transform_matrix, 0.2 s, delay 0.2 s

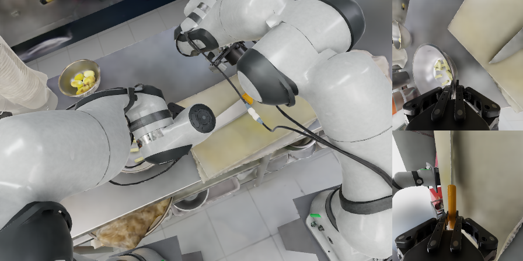R 464 -248 82, -68 -45 -59, 60 13 -79, 21. L 346 139 70, 26 42 -87, -46 -74 -49, 10. Camera 1 2 886, 42 2 -91, -27 -95 -14
right matrix: -0.428 0.599 -0.677 0.464 0.886 0.128 -0.446 -0.248 -0.181 -0.790 -0.585 0.082; gripper: 0.021
left matrix: 0.848 -0.464 0.256 0.346 -0.530 -0.737 0.419 0.139 -0.006 -0.491 -0.871 0.070; gripper: 0.010

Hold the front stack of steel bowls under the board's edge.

right matrix: -0.428 0.600 -0.677 0.464 0.886 0.129 -0.445 -0.248 -0.180 -0.790 -0.586 0.082; gripper: 0.000
left matrix: 0.847 -0.464 0.257 0.352 -0.531 -0.742 0.409 0.133 0.001 -0.483 -0.875 0.068; gripper: 0.000
